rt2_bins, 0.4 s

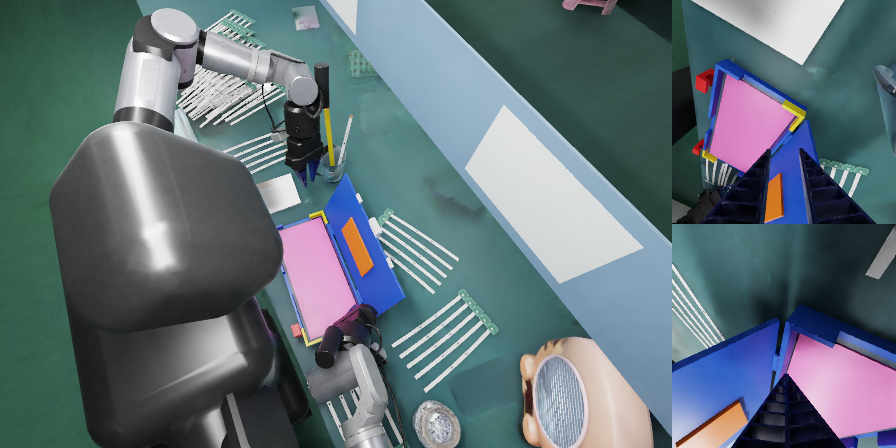R 269 -63 64, 42 39 -82, -88 -5 -47, 0. L 308 300 156, -18 -30 -94, 89 36 -29, 30. Camera 142 -192 969, 19 37 -91, 89 -46 0

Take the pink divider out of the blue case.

0 128 128 128 128 128 128 255 114 127 119 102 152 172 181
